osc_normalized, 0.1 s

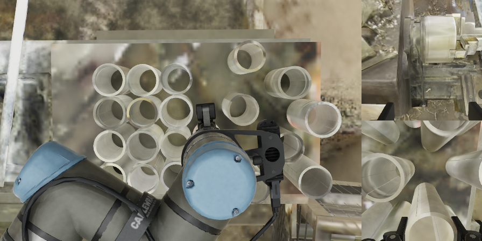R 603 -816 156, 0 0 -100, -100 -8 0, 55. L 375 343 441, 48 -1 -88, -1 -100 0, 88. Camera 699 -793 1008, -7 2 -100, -1 -100 -2

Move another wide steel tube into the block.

[0.000, 0.001, -0.006, 0.000, 0.000, 0.000, 0.05, 0.000, 0.000, 0.000, 0.000, 0.000, 0.000, -1.00]
